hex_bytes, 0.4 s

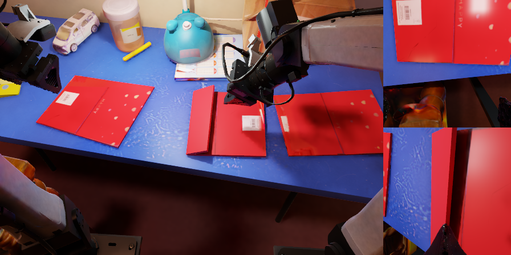R 64 476 409, -53 81 23, 83 56 -6, 0. L -325 391 391, 7 99 15, 95 -2 -32, 93. Camera 558, -3 82 57, 100 4 0

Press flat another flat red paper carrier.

74E8059F87DF7B17F6FFF800800800801801800000
